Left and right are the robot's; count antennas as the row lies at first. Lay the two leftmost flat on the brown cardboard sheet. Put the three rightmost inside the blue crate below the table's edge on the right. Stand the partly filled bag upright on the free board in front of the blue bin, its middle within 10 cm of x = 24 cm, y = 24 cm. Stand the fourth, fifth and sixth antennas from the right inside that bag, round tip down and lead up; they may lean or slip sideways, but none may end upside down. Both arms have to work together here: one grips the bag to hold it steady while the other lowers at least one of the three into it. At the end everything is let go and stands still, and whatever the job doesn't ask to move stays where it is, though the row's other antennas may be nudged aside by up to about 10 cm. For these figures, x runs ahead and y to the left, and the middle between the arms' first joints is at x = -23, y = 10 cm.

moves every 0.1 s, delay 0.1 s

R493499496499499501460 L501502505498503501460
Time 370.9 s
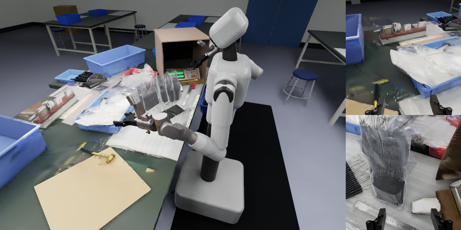C537 R546642596420559492489499599070e653633550 L436641431420526554556500583070e557668401

R486498493498499501460 L501504510496507503460
R468495482495498503471e493499518 L503512523492515506461
R453493474493496505490e486504525 L504518532489520508480
R445494466492494505500 L507523539486524509492
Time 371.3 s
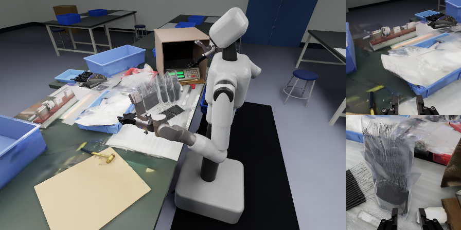C537 R537640592418556488488504599031e650634555 L437642438427525563567512573024e556667397

R440492463492495506500 L508524541484527510500
R439491459492495506500 L509525541484528511500
R440491457492495505500 L509523541485527512500
R441493453492497503500e456513529 L511524540485527513500
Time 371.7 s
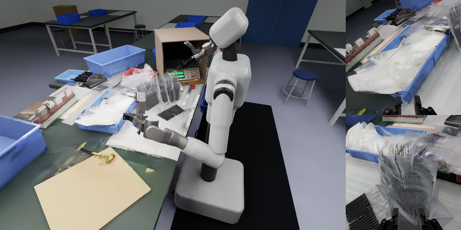C537 R514639578415548477483516597030e637641566 L441651455450530581585537538020e549662387

R442494450492498501500e451511528 L511523540485527513500e463480480
R453498453494499498500 L512523539485527513500e459478482
R461497458495500498500 L513524537484528514500
R469498461495501498500e456514504 L514524537485528514500
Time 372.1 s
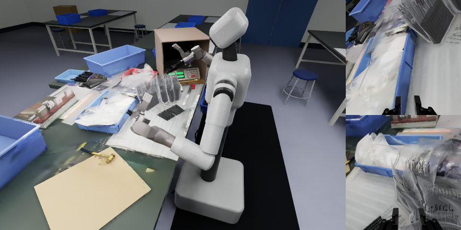C537 R493639561416547473484526595030e618647575 L447661471477541588582557494020e535656381

R474500464495502497500e462509503 L513521536486527514500
R481507469497504494500 L514520536486527514500e457478509
R484508469498504493500 L515520536487527514500e457476511
R486511467497505491500e465502501 L516522531485528514500
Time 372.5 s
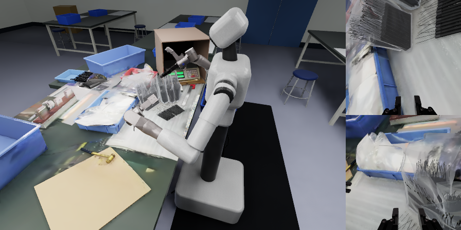C537 R484642548418552475492533594030e602653574 L453670485501556583558567454020e519650386

R488516467497507490500e470492511 L517522532485528514500
R497534471500510486500 L516518534487527514500
R503543470500512483500 L517518532487528514500e467478532
R512545472498513483500e478491508 L518517530486528514500e467473533
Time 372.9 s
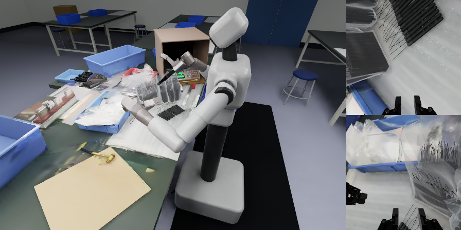C537 R481652537425565485512535593030e590652575 L461680497518574565520562424020e506644398

R517542478498513484500e478453546 L516517526485528514500
R524541492502512485500 L518515527485528513500
R525537502504512487500 L518515527484527513500
R528534502503512488500 L518513525484527514500
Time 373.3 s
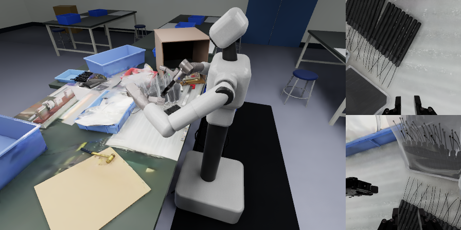C537 R489670528440580495538534586030e581638586 L468687508523589539476544414020e496635414

R531532503503512488500 L518513522484527515500
R536530505504513488500 L517511519484525514500
R540530506505514488500e461447502 L516509517485523512500e498467550
R543527508507514489500 L510505512489516509500
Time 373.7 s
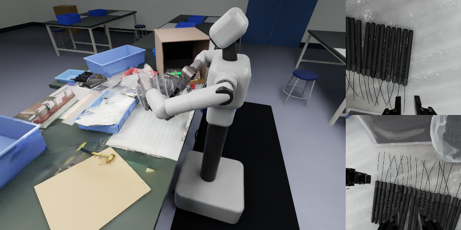C537 R504685529457590507561523576030e568618593 L476693517515598512440519422020e492624433

R545524509508515490500 L504503507493510507500
R535516507506510493500 L501502502496505503500
R523509505504505495500 Le497483505
R512504503502503497500 Le496484501
